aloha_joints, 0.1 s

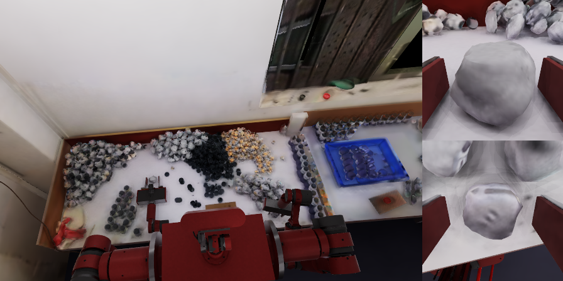R joints 97 -90 -80 -124 -1 131 7, 224 -345 37, 1 -1 -100, -31 -95 1, 63. L joints -67 -117 92 -97 31 -7 -3, 499 315 15, 99 1 -15, 1 -100 -1, 66. Camera -105 7 1372, 52 -4 -85, -10 -99 -2
[-1.164, -2.048, 1.611, -1.697, 0.546, -0.123, -0.059, 0.71, 1.691, -1.564, -1.398, -2.172, -0.026, 2.280, 0.123, 0.69]

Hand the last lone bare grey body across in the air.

[-1.164, -2.048, 1.611, -1.697, 0.546, -0.123, -0.059, 0.70, 1.664, -1.565, -1.400, -2.148, -0.022, 2.233, 0.129, 0.62]
